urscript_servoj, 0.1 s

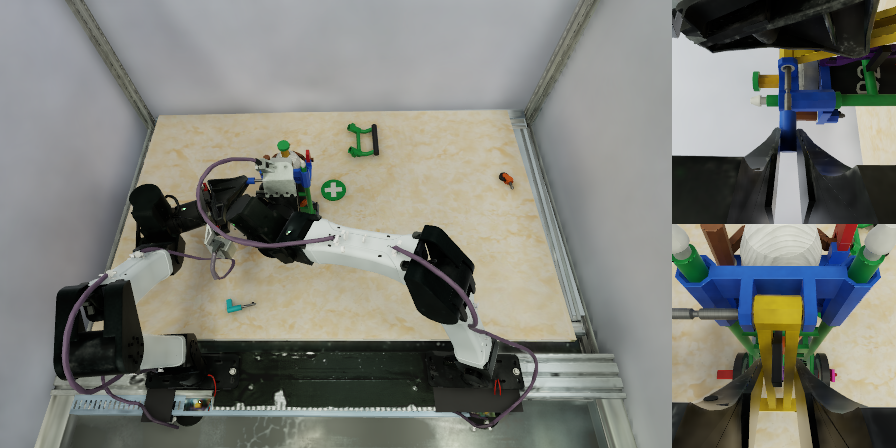R joints 67 116 96 -23 58 37, 330 97 187, 93 1 -38, 1 -100 -1, 24. L joints 5 76 30 45 74 92, 343 182 235, 36 -93 -1, 0 1 -100, 14. Camera -158 -46 946, 49 4 -87, 1 -100 -4
servoj([1.1697, 2.0165, 1.6772, -0.3963, 1.0171, 0.6476]) # right
rq_move(186) # right
servoj([0.0917, 1.3283, 0.5213, 0.7827, 1.2898, 1.6075]) # left
rq_move(216) # left

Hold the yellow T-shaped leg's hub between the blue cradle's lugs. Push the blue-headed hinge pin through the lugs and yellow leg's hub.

servoj([1.1701, 2.0153, 1.6850, -0.4032, 1.0207, 0.6479]) # right
rq_move(224) # right
servoj([0.0794, 1.3230, 0.5144, 0.7881, 1.2668, 1.6063]) # left
rq_move(254) # left
